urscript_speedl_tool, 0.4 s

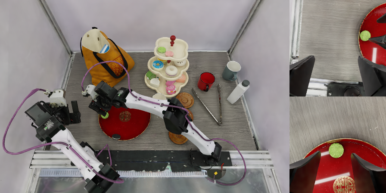R -251 852 426, -69 69 20, 28 0 96, 57. L -364 748 340, -6 65 76, 100 -1 8, 82. Camera 961, -2 87 50, 100 2 0

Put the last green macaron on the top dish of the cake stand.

speedl(in_tool([-0.003, -0.001, 0.001, 0.02, 0.00, 0.00]), a=5) # right
rq_move(84) # right
speedl(in_tool([0.000, 0.000, 0.000, 0.00, 0.00, 0.00]), a=5) # left
rq_move(11) # left
